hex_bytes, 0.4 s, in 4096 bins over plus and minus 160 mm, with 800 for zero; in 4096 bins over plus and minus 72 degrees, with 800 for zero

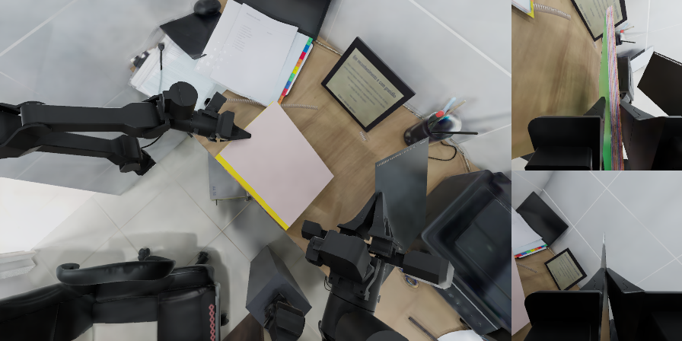R 181 352 26, 37 6 93, 68 -70 -22, 1. L -26 595 213, 92 38 -11, 34 -90 -26, 7. Camera 762, 0 98 20, 100 0 0

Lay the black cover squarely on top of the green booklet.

8057F37FF803804828FFF7E879B82D7F9804806FFF
